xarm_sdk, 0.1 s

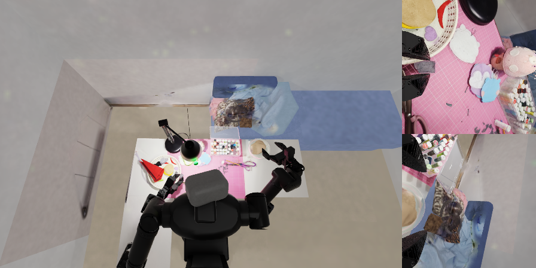R 385 -435 240, 76 33 -56, 40 -92 1, 92. L 210 168 56, 56 -42 -71, -59 -80 1, 22. Camera 80 8 1394, 32 0 -95, -2 -100 -1
right.set_servo_cartesian([385.2, -435.0, 240.1, 179.3, -55.7, 24.1])
right.set_gripper_position(850)
left.set_servo_cartesian([209.7, 168.4, 56.2, 179.3, -44.5, -36.0])
left.set_gripper_position(199)

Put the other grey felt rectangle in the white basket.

left.set_servo_cartesian([198.1, 226.2, 43.7, 179.7, -42.0, -32.4])
left.set_gripper_position(0)
